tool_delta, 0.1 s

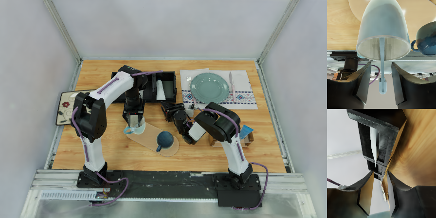R -6 894 545, -32 24 92, 5 97 -23, 25. L -141 820 407, -1 96 -27, 100 0 -1, 40. Camera 947, -1 86 51, 100 1 0

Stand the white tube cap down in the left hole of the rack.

R498488521505501502501 L504500492500505500500
